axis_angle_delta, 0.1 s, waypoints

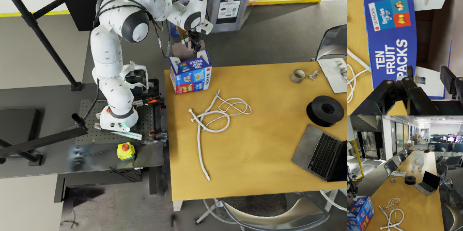R 421 362 301, 1 -3 -100, -21 98 -3, 45. Camera 259 -599 1319, 2 45 -89, 100 -4 -1

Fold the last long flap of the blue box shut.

position: -1.4 3.4 4.2; rotation: -0.99 -0.12 0.01 4.6; gripper: 4.4
